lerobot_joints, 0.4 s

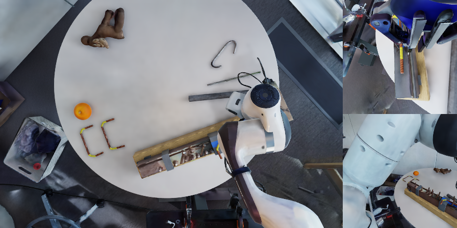R joints -15 41 18 -88 -21 105 -99, 603 -49 167, -36 -17 -92, 87 28 -39, 20. Camera 757 231 1100, -13 1 -99, 1 -100 -1
{"j1.pos": -14.7, "j2.pos": 41.0, "j3.pos": 17.7, "j4.pos": -87.9, "j5.pos": -20.9, "j6.pos": 104.5, "j7.pos": -98.6, "grip.pos": 23}

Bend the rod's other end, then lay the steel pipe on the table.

{"j1.pos": -13.3, "j2.pos": 42.4, "j3.pos": 16.3, "j4.pos": -91.7, "j5.pos": -25.2, "j6.pos": 127.9, "j7.pos": -85.0, "grip.pos": 22}
